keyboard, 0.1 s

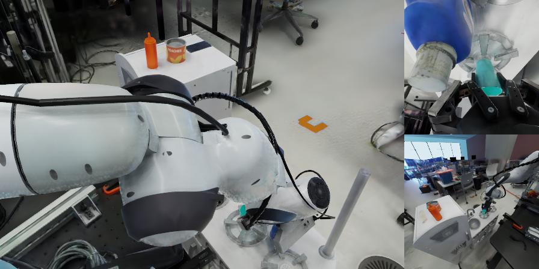R 137 860 573, -34 85 40, -76 0 -65, 47. Camera 924, 0 67 74, 100 0 0

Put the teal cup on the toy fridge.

> a4 r22 w8 x40
